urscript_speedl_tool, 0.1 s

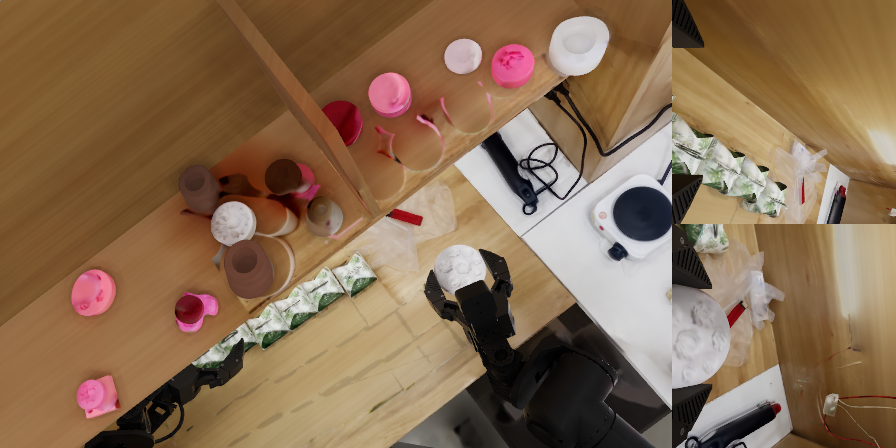R -25 1123 225, -30 58 75, 93 1 37, 87. L -482 1180 136, 36 57 73, 90 0 -44, 108. Camera 1309, -20 94 26, 98 21 0

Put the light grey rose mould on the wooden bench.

speedl(in_tool([-0.117, -0.029, 0.078, 0.00, 0.00, 0.00]), a=5) # right
rq_move(82) # right
speedl(in_tool([0.000, 0.000, 0.000, 0.00, 0.00, 0.00]), a=5) # left
rq_move(0) # left
